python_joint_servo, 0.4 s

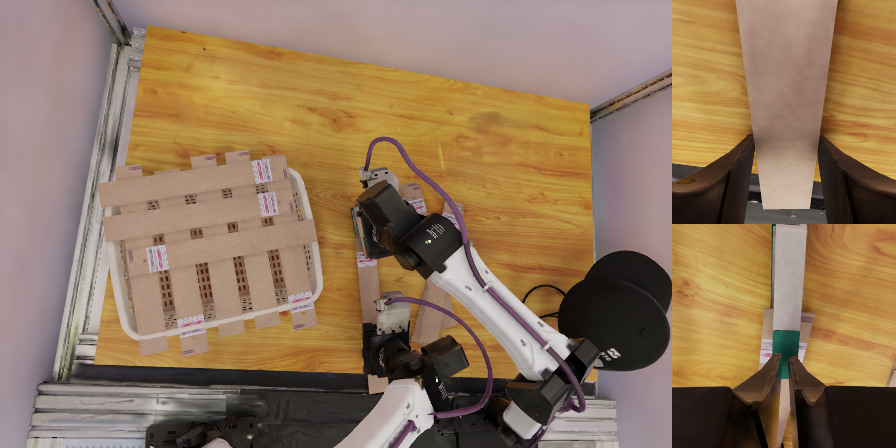R joints 38 129 112 -59 6 25, 368 -24 71, 25 6 -97, 22 -98 -1, 4. L joints -69 117 80 -50 -14 -72, 142 -41 16, 24 3 -97, 7 -100 -2, 43. Camera 302 198 827, 13 -19 -97, -2 -98 19
right.servo_j([0.662, 2.244, 1.947, -1.036, 0.099, 0.439])
right.gripper.move(0.004)
left.servo_j([-1.204, 2.036, 1.389, -0.868, -0.250, -1.259])
left.gripper.move(0.043)

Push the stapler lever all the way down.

right.servo_j([0.664, 2.237, 1.865, -0.960, 0.101, 0.445])
left.servo_j([-1.204, 2.036, 1.393, -0.872, -0.251, -1.259])
left.gripper.move(0.000)
